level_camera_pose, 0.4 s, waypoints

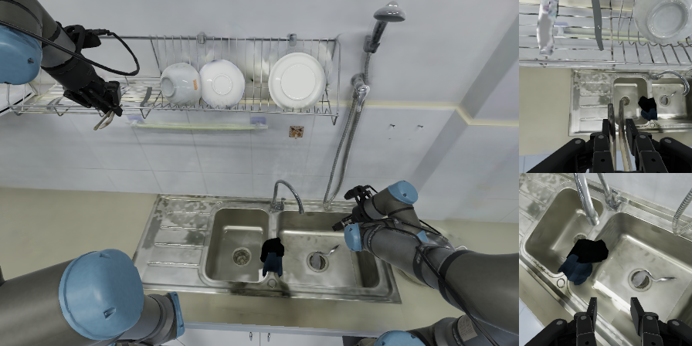R 308 892 523, -39 90 18, 82 25 52, 44. L -377 397 569, 13 95 29, 99 -12 -5, 23. Camera 1162, 0 75 67, 100 0 0
R577723381461590518582525552044 L406599392513595529599488495023

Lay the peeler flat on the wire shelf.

R592751391480598507548504588044 L398599425511595529599490495000
